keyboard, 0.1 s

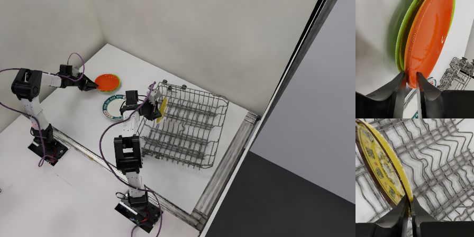R -88 1095 710, 73 52 44, 63 -28 -72, 4. L -504 1210 992, 61 62 49, 51 -78 36, 15. Camera 1257, 0 85 53, 100 0 0

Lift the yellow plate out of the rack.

R> d1 r5 s1 i1 j2 x4 L> d6 r5 s8 e1 l1 z26
